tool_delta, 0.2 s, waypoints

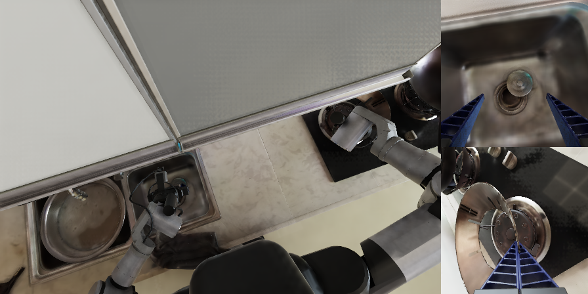R 532 822 332, 58 77 28, -37 55 -74, 2. L -218 988 126, -11 85 51, 98 1 19, 98. Camera 967, 0 95 30, 100 0 0

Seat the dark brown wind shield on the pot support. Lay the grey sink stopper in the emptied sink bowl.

R501500500500500500498 L527490445497507503501
